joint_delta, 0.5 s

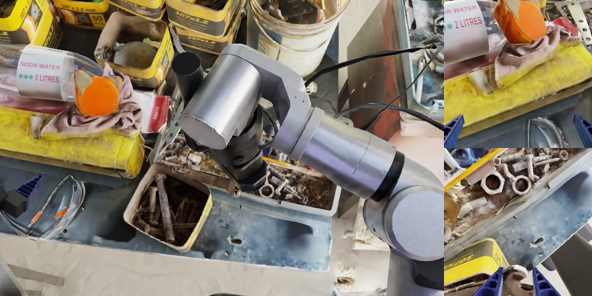R joints -118 -28 76 -68 -111 100 23, 357 10 166, -4 -14 -99, -69 -72 13, 29. L joints 45 67 58 -123 109 51 118, 344 406 174, 75 -33 -58, -41 -91 -1, 103. Camera 130 13 949, 34 4 -94, 12 -99 0

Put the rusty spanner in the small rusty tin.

R473581526507475479600471
